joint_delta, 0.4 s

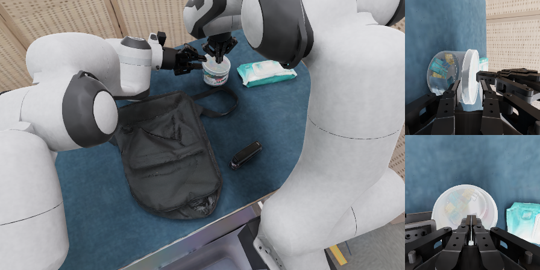R joints -3 27 -2 -112 1 138 -44, 614 -317 98, -1 -1 -100, -13 -99 1, 1. L joints -16 57 -14 -77 -73 125 -8, 625 -246 96, -12 -91 -40, -5 -40 91, 29. Camera -12 -5 805, 44 -17 -88, -38 -93 -1

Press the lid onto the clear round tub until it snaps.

R499506502497505509497499 L525469508462502477513501
